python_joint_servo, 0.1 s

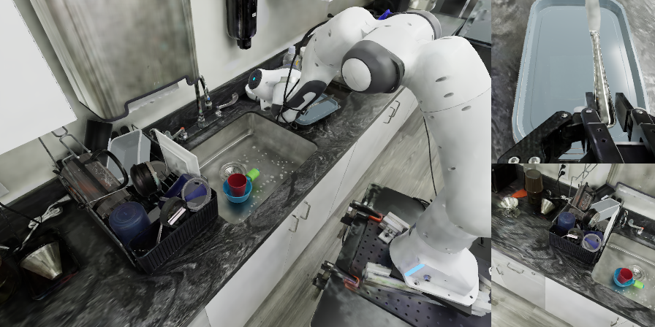R joints -10 44 -15 -96 -48 125 -58, 543 -407 85, -30 -69 -66, -92 38 3, 21. Camera 219 557 784, 37 -59 -72, -84 -54 0
arm.servo_j([-0.179, 0.775, -0.267, -1.674, -0.844, 2.178, -1.018])
arm.gripper.move(0.021)

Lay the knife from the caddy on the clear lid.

arm.servo_j([-0.168, 0.820, -0.285, -1.640, -0.884, 2.212, -0.975])
arm.gripper.move(0.000)
